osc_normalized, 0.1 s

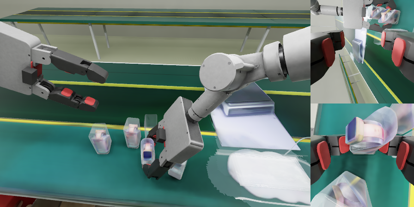R 425 33 37, 4 46 -89, 100 0 4, 44. L 510 188 312, -1 -89 -46, 0 46 -89, 106. Base. Head 0 42. Camera 134 2 601, 74 0 -67, 0 -100 -1

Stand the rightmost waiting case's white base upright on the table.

[0.011, 0.005, -0.018, -0.013, -0.005, -0.025, 0.43, 0.000, 0.000, 0.000, 0.000, 0.000, 0.000, -0.99, 0.000, 0.000, 0.000, 0.000, 0.000]
